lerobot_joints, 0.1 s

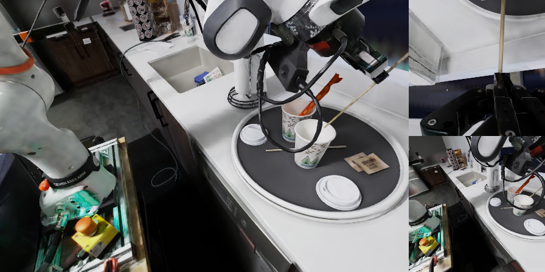R joints -7 10 -15 -125 15 184 -14, 661 -296 277, 67 -33 -67, 41 91 -4, 4. Camera 263 -500 490, 19 71 -67, 91 -38 -15
{"j1.pos": -6.5, "j2.pos": 10.4, "j3.pos": -15.5, "j4.pos": -124.6, "j5.pos": 15.2, "j6.pos": 183.8, "j7.pos": -13.6, "grip.pos": 4}

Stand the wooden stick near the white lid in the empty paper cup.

{"j1.pos": 4.0, "j2.pos": 9.2, "j3.pos": -23.6, "j4.pos": -130.5, "j5.pos": 17.5, "j6.pos": 193.9, "j7.pos": -10.2, "grip.pos": 0}
